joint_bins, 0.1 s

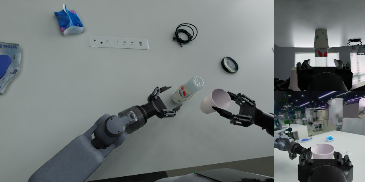R joints -118 41 64 125 49 0 -46, 311 -188 232, 54 81 -23, 82 -57 -9, 67. L joints 57 -50 16 -112 154 -2 -14, 368 -99 127, 44 -89 -16, 90 44 1, 77. Camera 152 205 696, 37 -24 -90, -9 -97 22

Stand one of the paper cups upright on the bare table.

127 130 128 126 125 131 127 159 123 130 135 128 125 129 134 187
